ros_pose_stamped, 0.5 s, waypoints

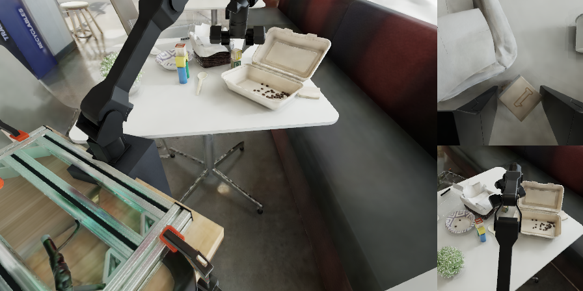R 548 -155 67, 44 14 -89, 26 -96 -2, 37. Camera -251 -346 376, 67 23 -70, 30 -95 -2
pose: {position: {x: 0.5478, y: -0.1547, z: 0.0674}, orientation: {x: -0.963, y: -0.127, z: -0.233, w: 0.040}}
gripper: {position: 0.0368}

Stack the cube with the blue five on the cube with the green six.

pose: {position: {x: 0.5516, y: -0.1535, z: 0.0554}, orientation: {x: -0.963, y: -0.122, z: -0.237, w: 0.035}}
gripper: {position: 0.0000}
